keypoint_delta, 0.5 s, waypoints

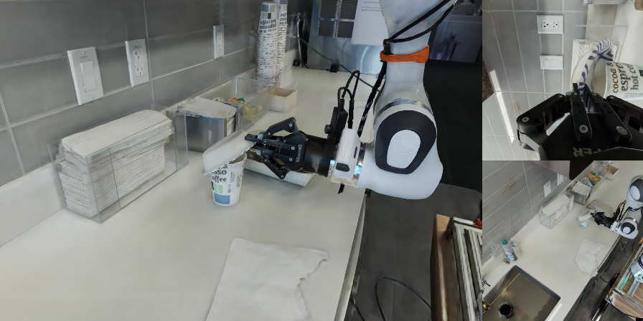R 28 277 624, -94 -6 33, -7 100 1, 11. Camera 435, 1 46 89, 100 -2 0

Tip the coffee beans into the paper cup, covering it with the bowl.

R499506498502490498500498500
